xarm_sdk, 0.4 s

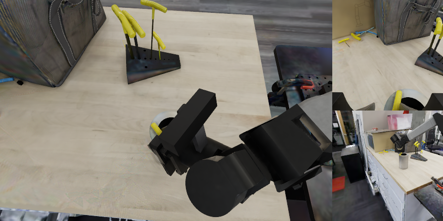R 503 144 180, 77 -51 -38, -56 -83 -3, 43. Camera 483 277 574, 3 -46 -89, -100 -7 1
arm.set_servo_cartesian([503.4, 144.3, 180.1, -175.9, -67.4, -37.7])
arm.set_gripper_position(490)

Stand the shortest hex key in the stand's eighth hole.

arm.set_servo_cartesian([496.8, 137.6, 164.8, -182.6, -66.0, -31.0])
arm.set_gripper_position(505)
